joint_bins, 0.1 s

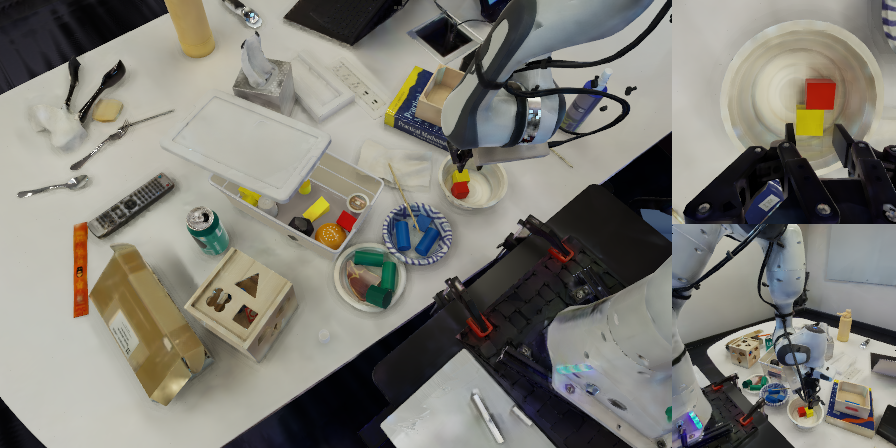R joints -18 36 -3 -142 16 177 -7, 393 -180 84, -1 -1 -100, 51 86 -1, 38. Camera 151 400 896, 35 -28 -89, -63 -78 0

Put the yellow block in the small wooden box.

127 130 129 129 128 129 128 111
